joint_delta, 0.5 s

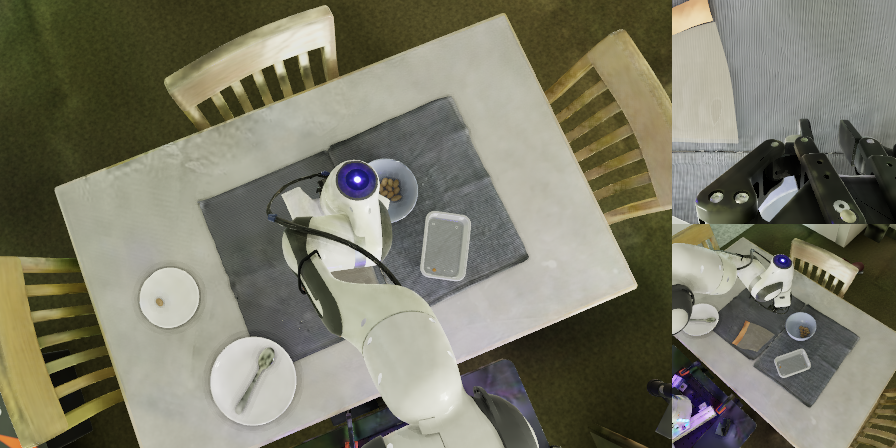R joints -5 29 1 -111 12 141 74, 635 -29 104, 5 13 -99, 100 3 5, 29. Camera 451 32 1294, 13 -5 -99, -38 -93 0

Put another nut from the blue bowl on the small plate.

R385543490601555426409499
